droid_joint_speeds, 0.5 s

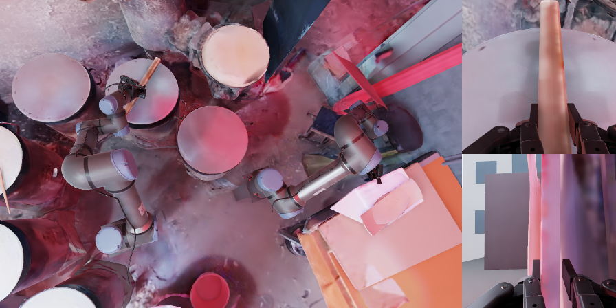R joints -164 -140 -78 -146 28 -87, -213 -972 863, -98 20 3, -3 0 -100, 24. L joints -96 -124 -103 -3 64 28, 697 57 858, 50 -50 -70, -71 -71 0, 30. Camera -29 11 2313, 15 -19 -97, -35 -93 12

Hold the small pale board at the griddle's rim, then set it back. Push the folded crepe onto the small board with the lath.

[0.00, 0.00, -0.02, 0.06, -0.01, -0.03, 1.00, 0.00, -0.02, -0.01, 0.03, 0.00, 0.00, 1.00]
